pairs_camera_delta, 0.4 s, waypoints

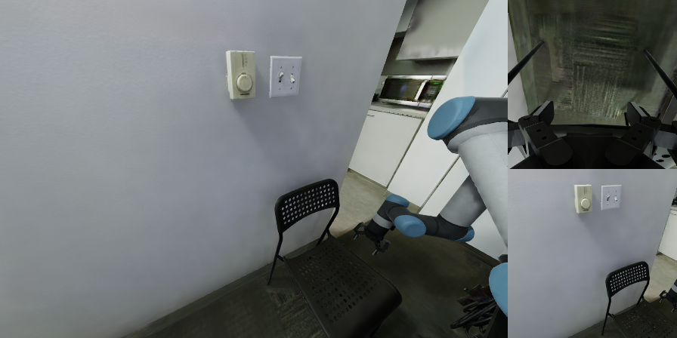R 565 394 815, -25 89 39, 52 46 -72, 85. Camera 493, -1 -86 -51

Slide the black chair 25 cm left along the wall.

position x=-19 y=+21 z=+13 rotation rx=+3.7 ry=+4.1 rz=-7.4
